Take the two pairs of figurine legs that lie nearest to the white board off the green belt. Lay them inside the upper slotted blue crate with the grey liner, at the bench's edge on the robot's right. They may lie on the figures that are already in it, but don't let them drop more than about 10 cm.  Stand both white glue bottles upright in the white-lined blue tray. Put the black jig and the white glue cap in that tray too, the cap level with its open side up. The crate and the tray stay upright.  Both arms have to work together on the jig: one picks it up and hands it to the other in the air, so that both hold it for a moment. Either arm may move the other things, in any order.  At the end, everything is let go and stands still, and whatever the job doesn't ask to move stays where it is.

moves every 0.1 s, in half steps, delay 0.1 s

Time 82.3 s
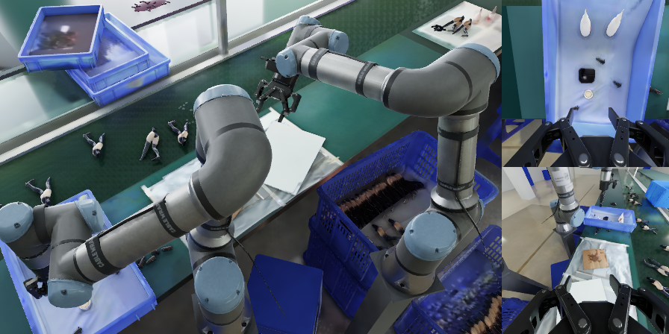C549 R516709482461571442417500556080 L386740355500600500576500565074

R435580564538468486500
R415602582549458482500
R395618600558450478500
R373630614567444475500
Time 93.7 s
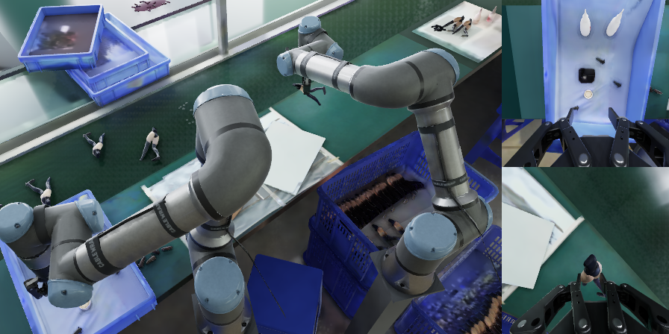C549 R563747569508599514513485598042 L386740355500600500576500565074

R751476435489626532490
R694482445493598525490
R692482435491600525490
R688482424490604527490
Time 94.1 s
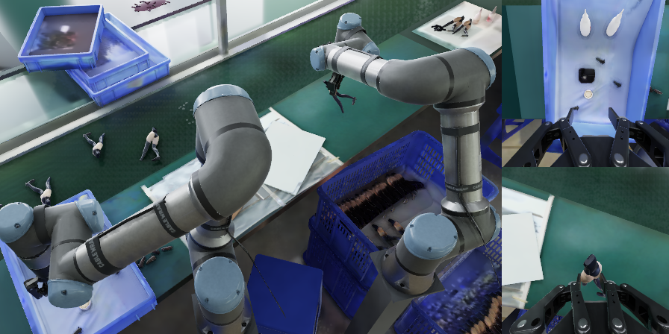C549 R591745563500600508558493581042 L386740355500600500576500565074

R700480408488612528490
R705480392487620530490
R701480381485624530490
R690482375485622530490
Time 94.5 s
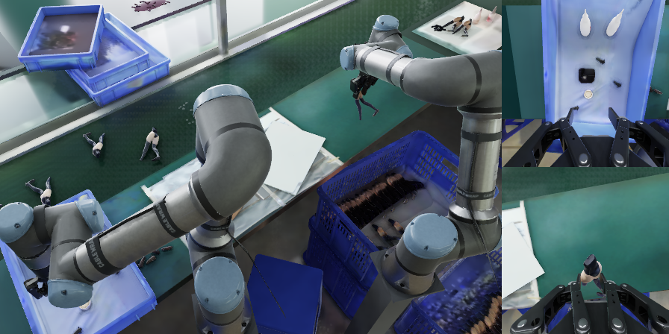C549 R614743553492600505588505548042 L386740355500600500576500565074

R677482370484620529490
R661484369484616529490
R645484367484612529490
R630486370484606529490
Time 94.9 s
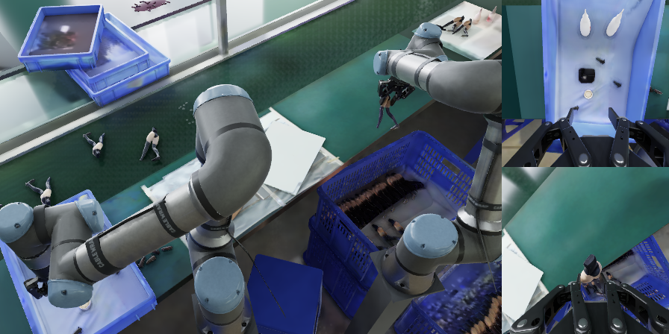C549 R636741538482598505598518499042 L386740355500600500576500565074

R617488374484600527490
R602490379484594527490
R590490386484586525490
R576492394485580523490
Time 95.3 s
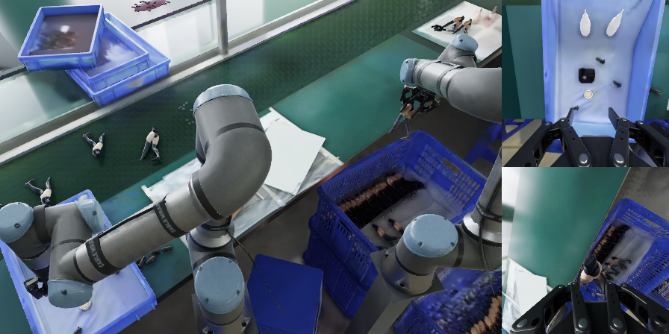C549 R650739523474596508586527457042 L386740355500600500576500565074

R566492404485570521490
R555494414488562518490
R545494426488554516490
R536496438491544514490
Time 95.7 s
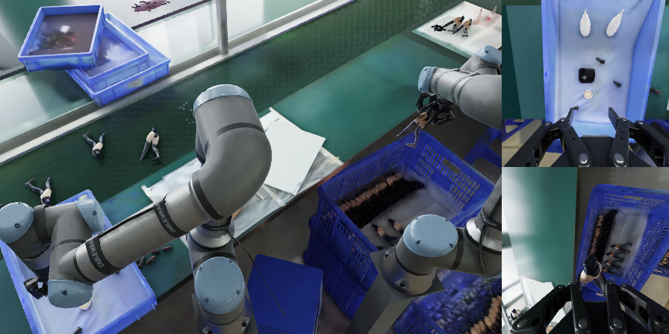C549 R659738511468594511566531432042 L386740355500600500576500565074

R527496451494536511490
R520498465494526507490
R513498476497516505490
R507498487497510503490
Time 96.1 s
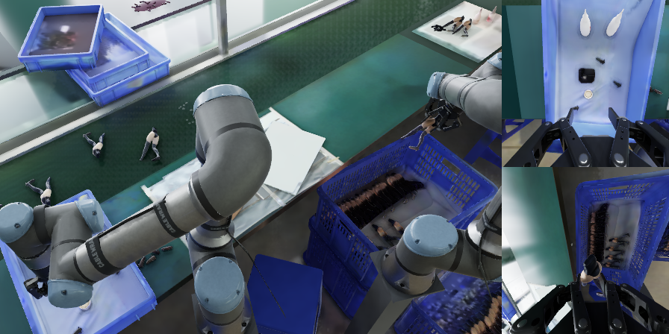C549 R662738504465593514553531421042 L386740355500600500576500565074

R504498493
R503500497
hold
hold
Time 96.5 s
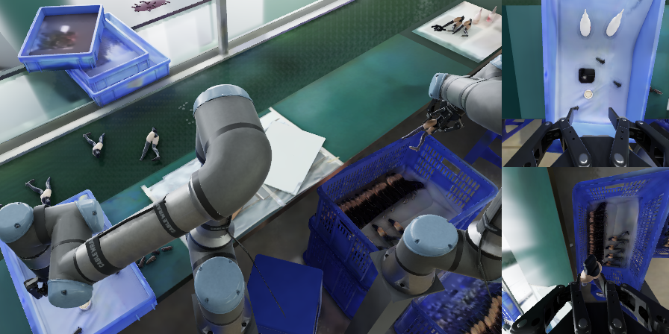C549 R663738503465593514550531419042 L386740355500600500576500565074

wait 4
R503508505
R511532517498498498490
R525572536495500495490
R541622558492500490490
R556674575488500487490
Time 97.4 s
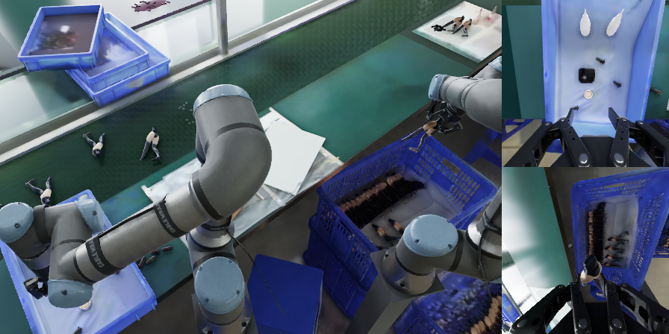C549 R664742505465593513550530419042 L386740355500600500576500565074

R566728584485500485490
R553690567488500489490
R556726561486500487490
R559760549484500486490
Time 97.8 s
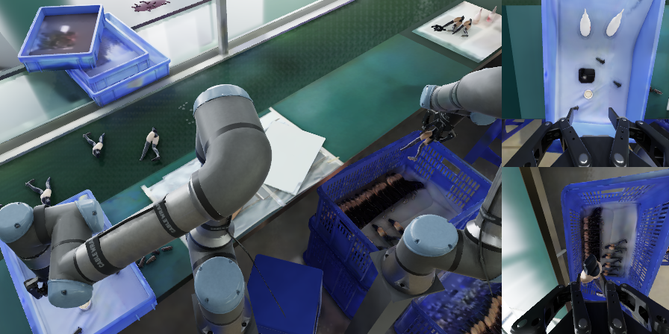C549 R671764513470595508551523417042 L386740355500600500576500565074

R547714537486500489490
R550754525484500486490
R549784508483500484490
R538730502486500487490
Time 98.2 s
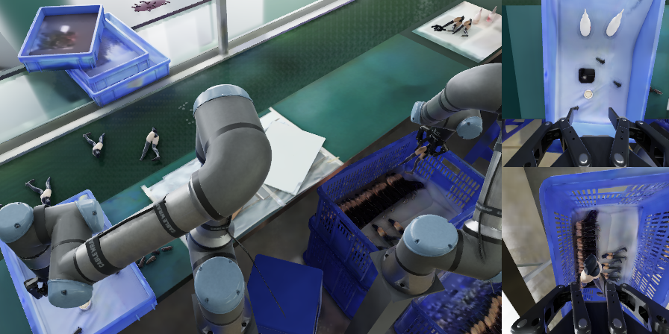C549 R677793518475597502552515416042 L386740355500600500576500565074

R538758486486498487490
R533768468484498486490
R527712471488498489490
R524720456488498489490
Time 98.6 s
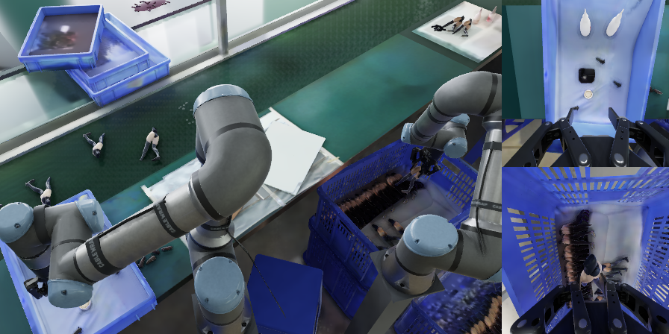C549 R682824517481598495553507415042 L386740355500600500576500565074

R519708449488498489490
R516692444490498490490
R512656452491498492490
R508606465495500495490
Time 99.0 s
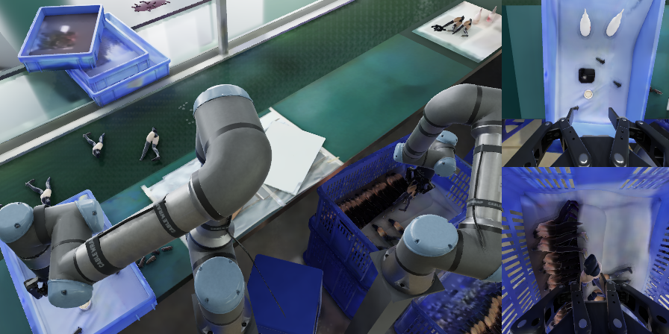C549 R684849511485598490554500416042 L386740355500600500576500565074

R505564478
R502534490
R503516497
R502508500
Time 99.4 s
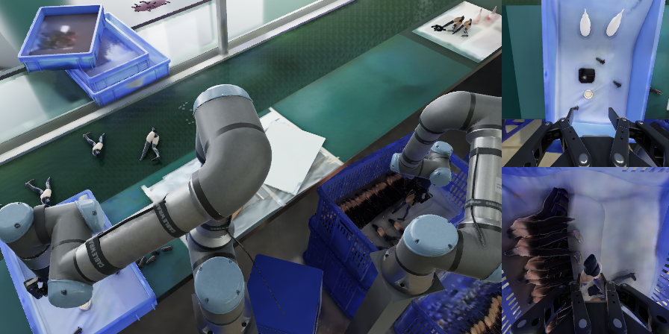C549 R685859508486598489554498416042 L386740355500600500576500565074

hold
hold
hold
hold
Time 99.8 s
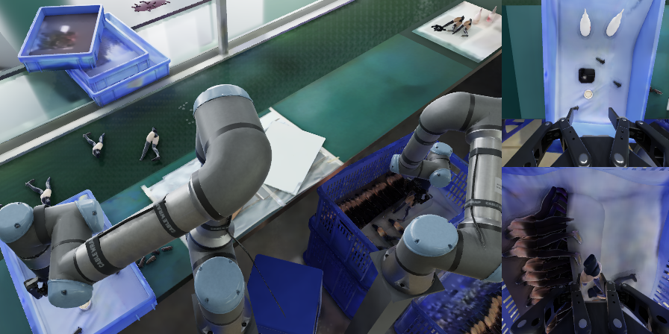C549 R685860508487598489554498416042 L386740355500600500576500565074

hold
R500498500500500500528
R500498500500500500528
R500498500500500500528
R500498500500500500528
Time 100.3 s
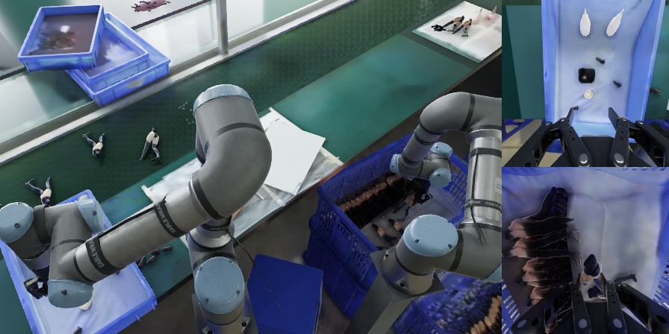C549 R685860508487598489554498416045 L386740355500600500576500565074

R500498500500500500521
R500498500500500500506
hold
hold
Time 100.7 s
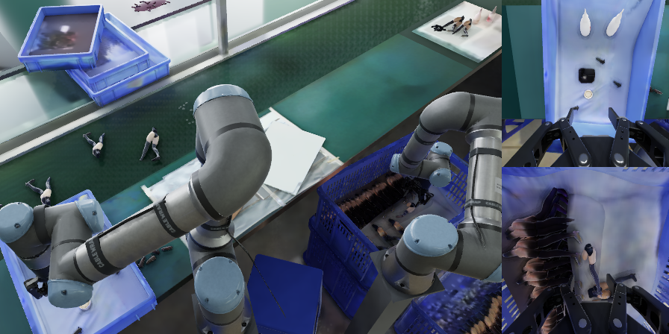C549 R685859508487598489554498416070 L386740355500600500576500565074

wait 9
R499494504
R503478515
R507450534
R510412557
R514370579
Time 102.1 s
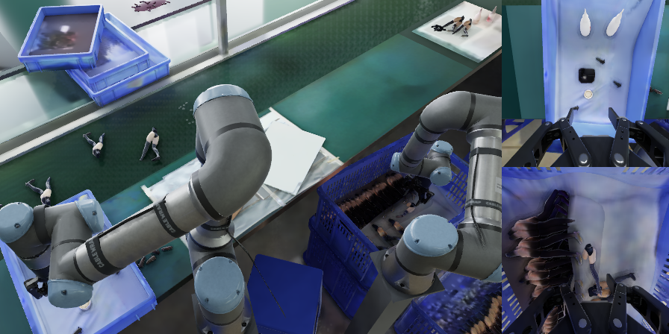C549 R686857509487598488554497416070 L386740355500600500576500565074

R514328595
R516286606
R513246609
R509294584
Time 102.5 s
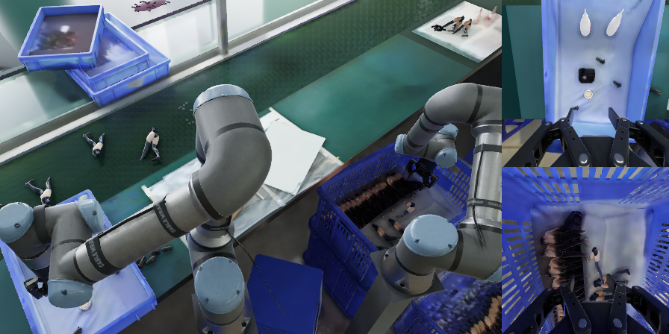C549 R688838520487598488554497416070 L386740355500600500576500565074

R506266579
R501236570
R499284553
R495244544
